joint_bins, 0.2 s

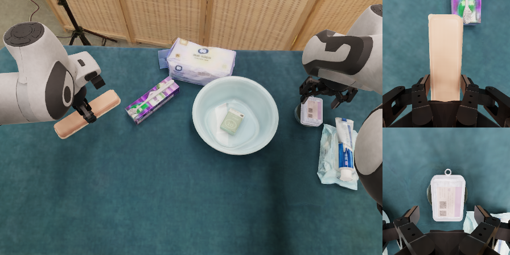R joints -6 25 -9 -117 5 133 -55, 541 -394 84, -14 3 -99, -13 -99 -1, 85. L joints -13 3 18 -145 -3 148 12, 462 293 120, 1 -1 -100, -76 -65 0, 47. Camera 130 -8 848, 38 0 -93, 4 -100 2

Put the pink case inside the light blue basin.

127 119 128 130 126 118 129 255 124 124 125 130 130 122 120 23
